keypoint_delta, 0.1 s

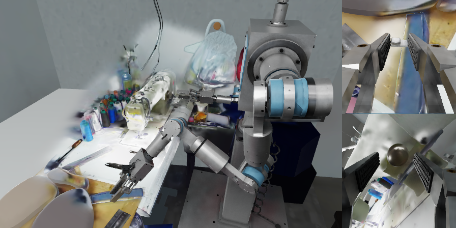R 49 630 1283, -96 1 28, 16 84 52, 55. L -220 706 573, -63 76 -15, -27 -3 96, 27. Camera 754, 0 52 86, 100 1 0

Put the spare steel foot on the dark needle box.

R501503500501502502499495498 L513503456514499435507496490
